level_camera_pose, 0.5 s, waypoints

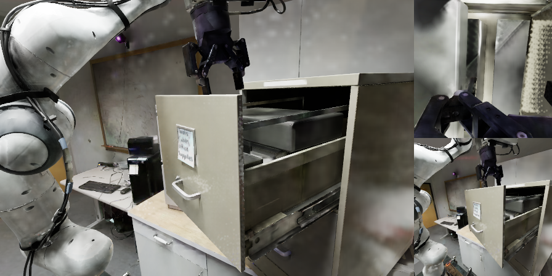R 37 10 453, 16 99 0, -84 13 -53, 82. Camera 756, -1 23 97, 100 5 0
R509503363516599500416513447082

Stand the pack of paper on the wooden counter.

R513514361500600500415500448083
